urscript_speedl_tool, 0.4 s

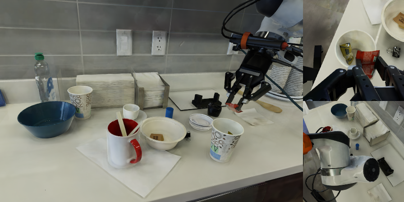R 261 241 506, -43 83 -37, -61 3 79, 30. Camera 407, 3 44 90, 100 -7 0

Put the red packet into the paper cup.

speedl(in_tool([-0.001, -0.018, 0.077, 0.00, 0.07, -0.03]), a=5)
rq_move(196)
